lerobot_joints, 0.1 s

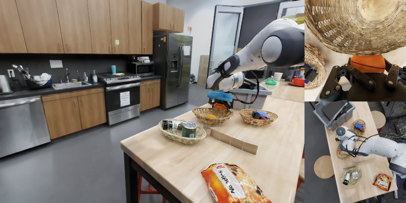R joints -14 38 -14 -88 1 137 41, 673 -344 29, 10 -21 -97, 91 41 1, 89. Camera 66 493 403, 84 -44 -32, -46 -89 1
{"j1.pos": -13.6, "j2.pos": 38.2, "j3.pos": -14.1, "j4.pos": -87.8, "j5.pos": 1.3, "j6.pos": 137.3, "j7.pos": 41.3, "grip.pos": 100}

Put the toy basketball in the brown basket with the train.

{"j1.pos": -13.5, "j2.pos": 38.2, "j3.pos": -14.2, "j4.pos": -87.7, "j5.pos": 0.9, "j6.pos": 137.2, "j7.pos": 41.4, "grip.pos": 100}
